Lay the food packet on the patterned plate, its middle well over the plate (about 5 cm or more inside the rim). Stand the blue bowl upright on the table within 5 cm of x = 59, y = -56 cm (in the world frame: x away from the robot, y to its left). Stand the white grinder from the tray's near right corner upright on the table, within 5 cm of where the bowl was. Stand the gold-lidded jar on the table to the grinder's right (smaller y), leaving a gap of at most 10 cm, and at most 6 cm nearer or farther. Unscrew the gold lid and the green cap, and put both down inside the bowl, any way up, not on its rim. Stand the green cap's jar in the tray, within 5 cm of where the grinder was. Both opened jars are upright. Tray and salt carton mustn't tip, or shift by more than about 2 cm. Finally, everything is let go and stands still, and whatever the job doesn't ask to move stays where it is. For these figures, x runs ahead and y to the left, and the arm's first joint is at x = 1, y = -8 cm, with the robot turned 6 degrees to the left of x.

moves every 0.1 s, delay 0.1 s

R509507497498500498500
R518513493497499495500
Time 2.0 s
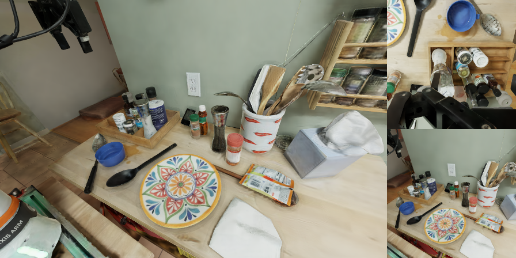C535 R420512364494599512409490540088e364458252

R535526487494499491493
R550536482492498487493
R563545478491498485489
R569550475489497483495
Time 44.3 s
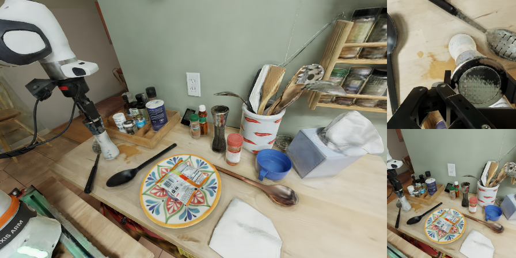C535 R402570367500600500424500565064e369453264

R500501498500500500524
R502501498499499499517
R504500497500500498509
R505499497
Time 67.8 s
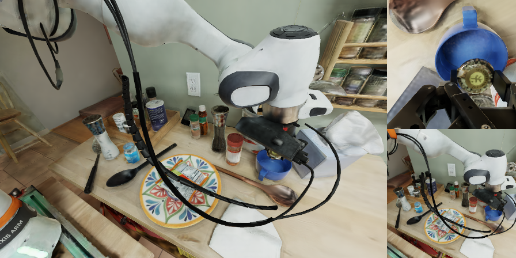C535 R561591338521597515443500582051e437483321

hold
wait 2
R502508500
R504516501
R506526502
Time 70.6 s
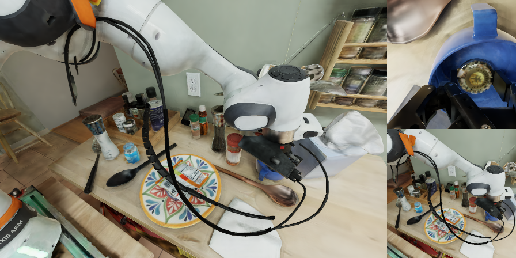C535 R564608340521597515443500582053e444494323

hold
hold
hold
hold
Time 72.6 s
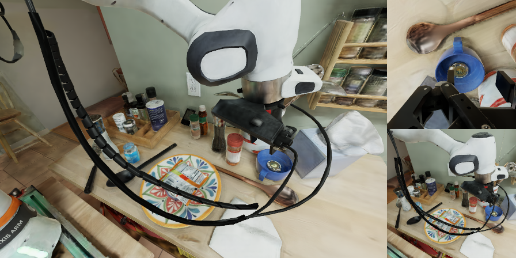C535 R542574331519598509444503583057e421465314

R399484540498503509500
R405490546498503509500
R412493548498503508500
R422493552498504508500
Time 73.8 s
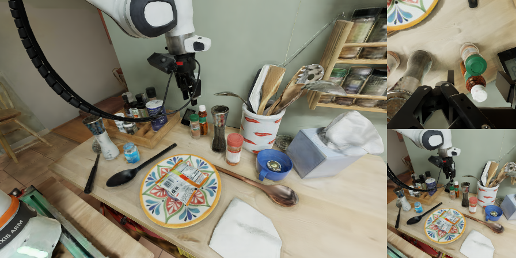C535 R493562384503600505447497585057e401456312

R507529516494504504500
R505522505495504503500
R504512500496503503500
R503504499498503502500
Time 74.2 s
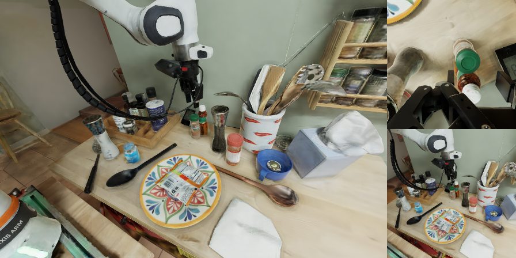C535 R494570390502600501448500585057e404460321

R502499498498503502500
R501499497498503502500
R501500497498503502500
R500500497498503502500
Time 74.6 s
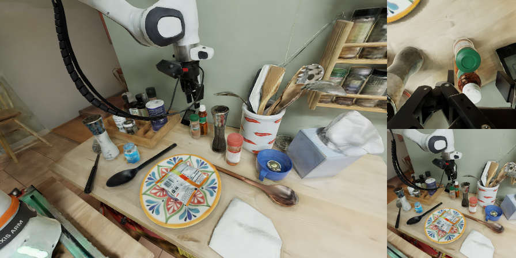C535 R495570390501600501448500586057e404461322

R500501498
hold
hold
hold
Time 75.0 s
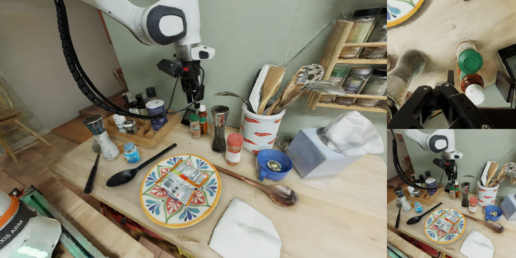C535 R495570390500600500450500587057e405461322

hold
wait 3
R500510500
R500520500
R500532501
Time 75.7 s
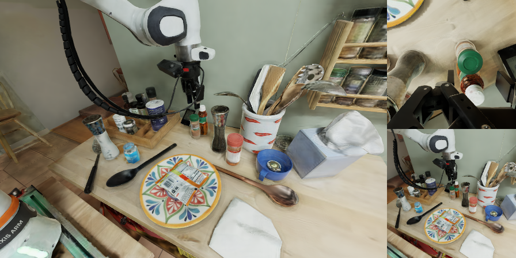C535 R495571390500600499450501587057e405462323

R501541502
R502540502
R503536501502498498500
R503523500502498498500
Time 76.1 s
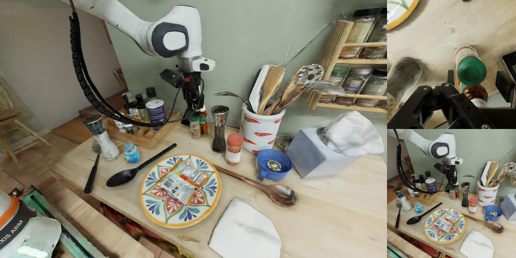C535 R494581390498600497452501588057e407465327

R503512500503497498500
R502504500503497498500
R502500500503497498500
R501500500503498498500
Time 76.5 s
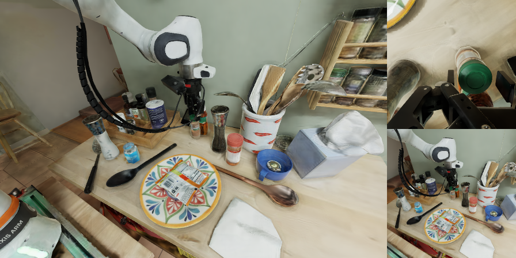C535 R495585390498600497452501588057e408467329

R501500500503498498500
R499500499502498498500
R497500497
R496499497501499500460
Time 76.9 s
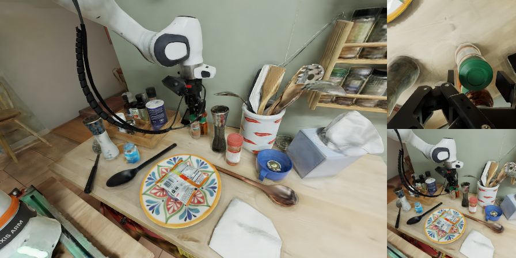C535 R496585391500600499450501587057e408467329

R495498498501499500460
R496497499501500500460
R497497500500500500460
R498498500500500500460
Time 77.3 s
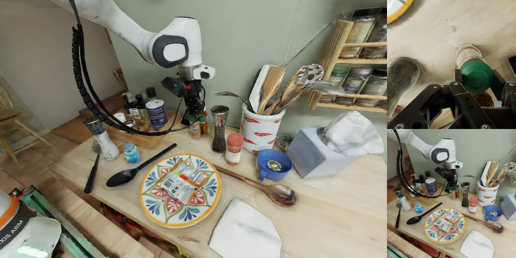C535 R495585390500600500450500586041e408466328

R500498501500500500460
R500498501500500500460
hold
hold
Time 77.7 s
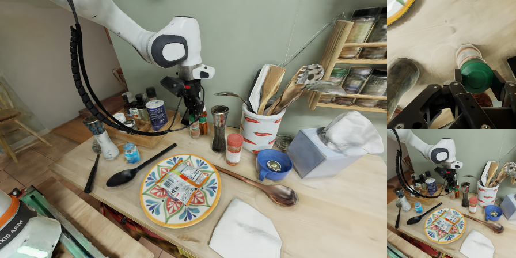C535 R495585390500600500450500586041e408465327

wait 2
R501491500
R501483500
R498471498
R495463496
R492462493
R491465490497501500490
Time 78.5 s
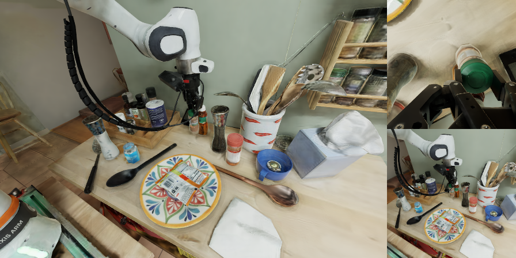C535 R494578391500600503449498586041e406463325

R493477490496502500490
R495489490496502500490
R497497490496502500490
R499501490495502500490
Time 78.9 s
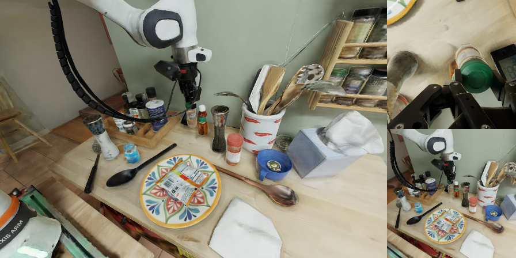C535 R492571391500600504449497586041e404460321

R500501491495502500490
R501500492496502500490
R501500494497501500490
R501499496
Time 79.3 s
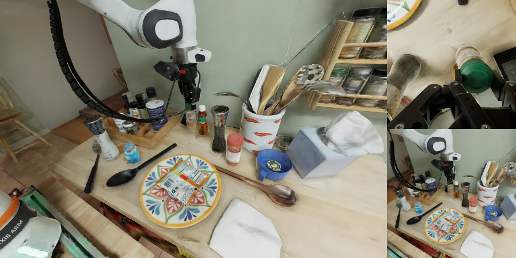C535 R492571390500600501450499586041e404460321

R501499498
hold
hold
R501499502
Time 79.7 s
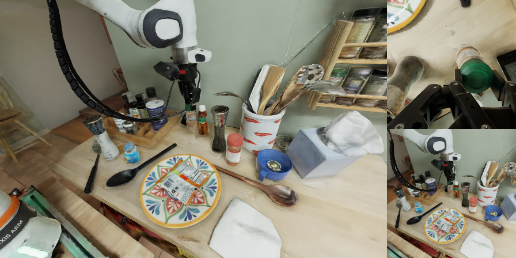C535 R492571389500600500450500587041e404460321

R501499501
R501499501
R501499501
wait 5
R490499500500511500490
R480497501500522500490
R464492501500533500490
R450488500500539500490
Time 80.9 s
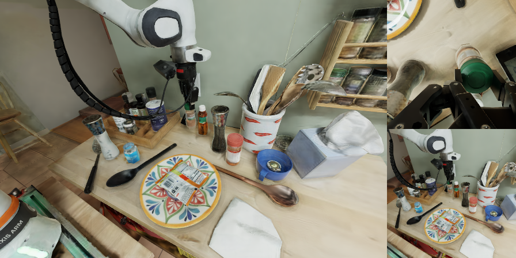C535 R490571390500600499461500592041e403460320

R437482498501542500490
R428478497501543500490
R423474496502541501490
R421473495502540501490
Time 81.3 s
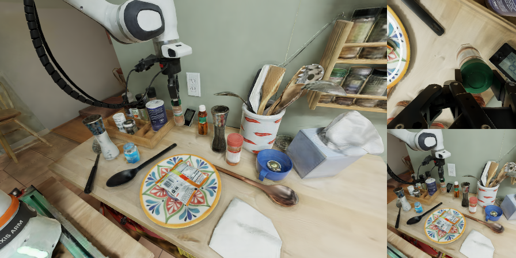C535 R476566392501600498502502600041e397455313

R423476494503540501490
R425481494503542501490
R434491493503543500490
R443499492502544500490
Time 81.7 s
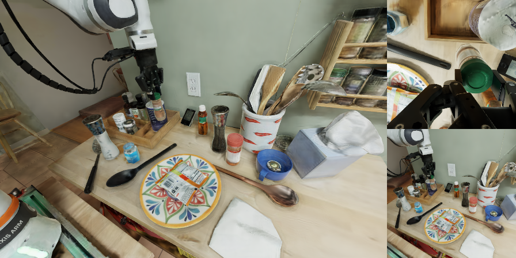C535 R455558392500600498543501590041e392451300

R456511490501542500490
R466521489501539500490
R477528490501531500490
R485531493502525499490
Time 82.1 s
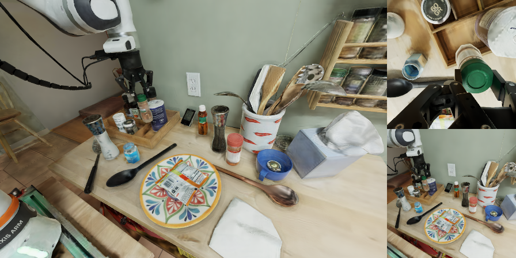C535 R442560390499600497576502565041e390450293

R491534496503516499490
R494537498504509499490
R497541501503504499490
R498543502503502499490
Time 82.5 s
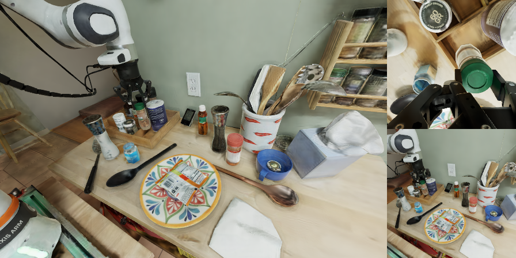C535 R439568387499600497586502552041e390450294

R499540504503502500490
R499535505503502500490
R499530506503502500490
R499526506503501501490
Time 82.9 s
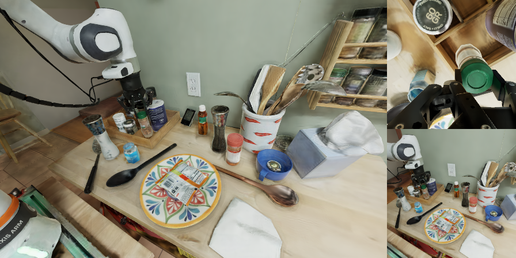C535 R439577387501600497586501551041e391451299

R498519505503501501490
R498514505504501501490
R497509505504501501490
R497507505504501501490
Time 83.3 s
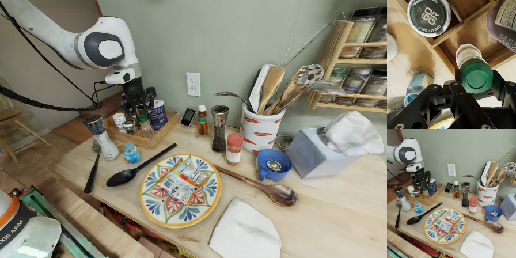C535 R440581387501600496586501551041e391451302

R497507504504501501490
R497507504504501501490
R498506503503500501490
R499505501
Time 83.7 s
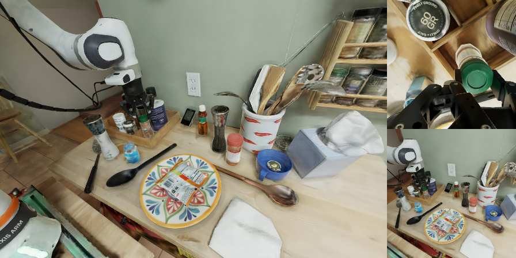C535 R439582388500600499587500549041e391451302

R500503501
hold
hold
hold
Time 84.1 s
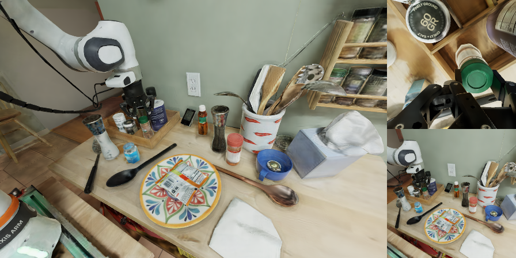C535 R439583388500600500587500550041e391451303

hold
R498509495499500500490
R496520490497500501490
R497519490497495501490
R497519490497490501490
R497519491497470501490
